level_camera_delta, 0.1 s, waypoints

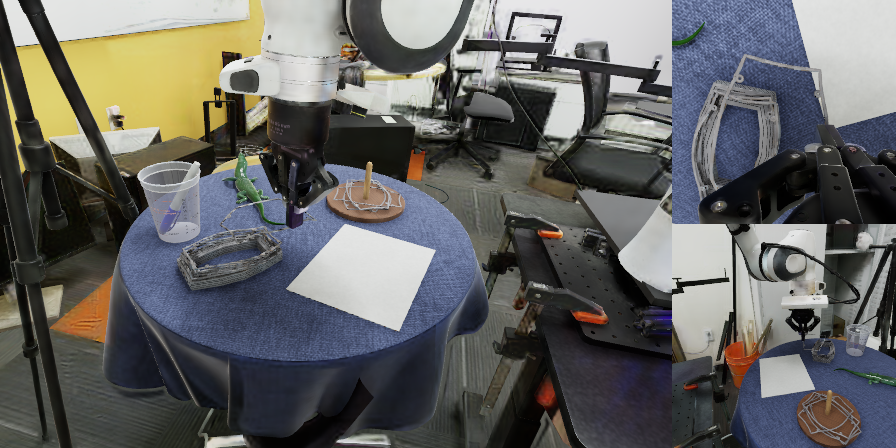R -41 279 473, -3 100 1, 73 3 -68, 2. Camera 378, 3 52 86, 100 -6 0

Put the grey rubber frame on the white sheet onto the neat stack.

R445515500499500497498
